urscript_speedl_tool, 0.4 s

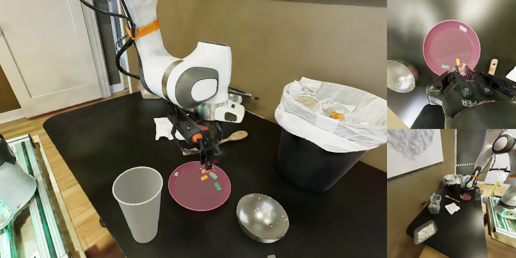R 60 436 461, 3 100 -6, -44 7 89, 25. Camera 497, 3 56 83, 100 -5 0

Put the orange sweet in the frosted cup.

speedl(in_tool([-0.013, -0.022, 0.010, -0.09, -0.01, 0.00]), a=5)
rq_move(184)
